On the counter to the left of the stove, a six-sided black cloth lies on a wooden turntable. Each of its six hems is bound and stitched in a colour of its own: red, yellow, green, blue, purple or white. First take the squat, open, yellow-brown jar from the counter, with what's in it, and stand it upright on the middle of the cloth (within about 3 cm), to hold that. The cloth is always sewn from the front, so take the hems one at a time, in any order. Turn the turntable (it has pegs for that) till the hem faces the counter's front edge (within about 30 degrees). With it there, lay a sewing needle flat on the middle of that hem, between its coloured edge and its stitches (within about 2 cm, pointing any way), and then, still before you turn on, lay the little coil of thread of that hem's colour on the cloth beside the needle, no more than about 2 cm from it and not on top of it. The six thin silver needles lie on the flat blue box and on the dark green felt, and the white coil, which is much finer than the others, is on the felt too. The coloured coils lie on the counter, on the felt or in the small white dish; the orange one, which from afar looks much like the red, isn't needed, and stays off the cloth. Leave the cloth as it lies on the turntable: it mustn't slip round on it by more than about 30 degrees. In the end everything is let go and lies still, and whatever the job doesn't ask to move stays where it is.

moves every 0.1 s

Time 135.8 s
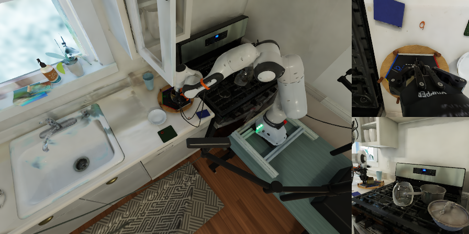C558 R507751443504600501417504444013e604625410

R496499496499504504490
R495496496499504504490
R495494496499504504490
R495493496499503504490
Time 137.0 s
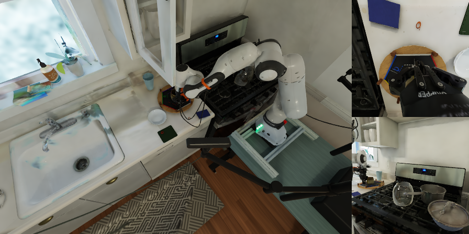C558 R507750442500600500415500447013e605624411

hold
R499502500
R499502501
R499501501
R499501501
R499501501
R499501501
R499501501
R496505501
R494510500
R494511500
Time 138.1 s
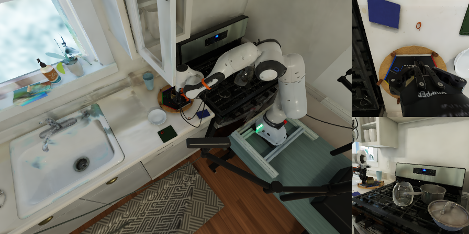C558 R507751441500600500415500447013e605624411

R494512500
R495510501500500499514
R494507501500500500510
R494504501500500500510
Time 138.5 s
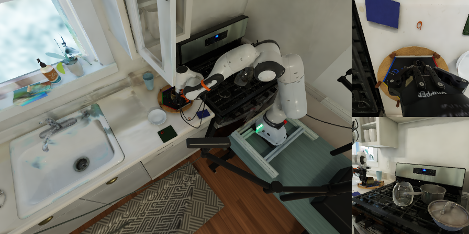C558 R507753441501600500415501447021e604625411

R494502501
R494493499500500500506
R494484497500500500506
R492479488500511500514
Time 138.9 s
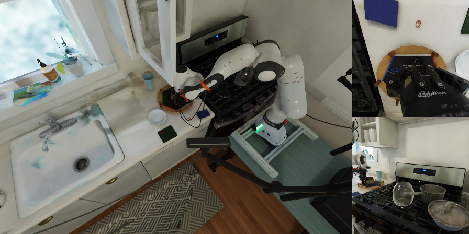C558 R506752442500600501415500447029e604625411

R493476479499522499510
R490479467499529498510
R487483460499532497500
R489491465500527497500
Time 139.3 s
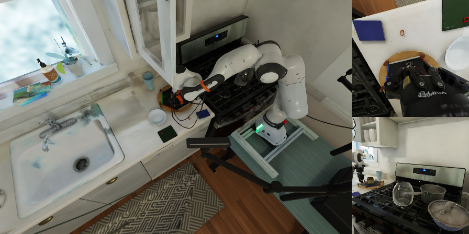C558 R501747433498600500404498471041e604624407

R492499473500521497500
R497508486500514497500
R500515496500508497500
R501518502500505497500
